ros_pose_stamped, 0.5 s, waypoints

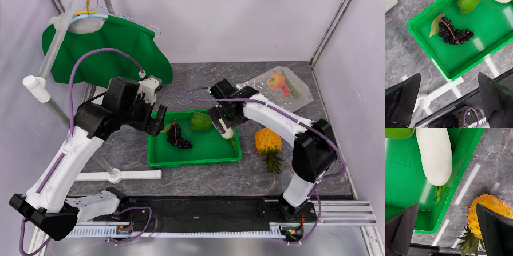R 304 -116 127, 39 -1 -92, 43 -88 19, 83. L 233 168 280, 58 -36 -73, -51 -86 2, 83. Camera -178 10 942, 50 3 -87, 1 -100 -3
right_pose: {position: {x: 0.3037, y: -0.1163, z: 0.1273}, orientation: {x: 0.951, y: 0.235, z: 0.193, w: 0.051}}
right_gripper: {position: 0.0834}
left_pose: {position: {x: 0.2334, y: 0.1679, z: 0.2797}, orientation: {x: 0.899, y: -0.244, z: 0.349, w: 0.106}}
left_gripper: {position: 0.0831}

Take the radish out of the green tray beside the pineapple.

right_pose: {position: {x: 0.3412, y: -0.0741, z: 0.1124}, orientation: {x: 0.924, y: 0.335, z: 0.164, w: 0.084}}
right_gripper: {position: 0.0842}
left_pose: {position: {x: 0.2332, y: 0.1680, z: 0.2800}, orientation: {x: 0.899, y: -0.244, z: 0.348, w: 0.107}}
left_gripper: {position: 0.0839}
